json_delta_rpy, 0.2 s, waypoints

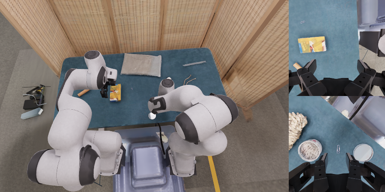R 315 -121 87, 0 0 -100, -69 73 0, 38. L 324 241 302, -3 -1 -100, -100 2 3, 85. Camera -178 -7 1217, 45 2 -89, 2 -100 -1

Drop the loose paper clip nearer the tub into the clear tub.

{"right": {"position": {"x": 0.7, "y": 5.9, "z": -25.7}, "rotation": {"roll": -0.4, "pitch": 0.0, "yaw": -2.9}}}
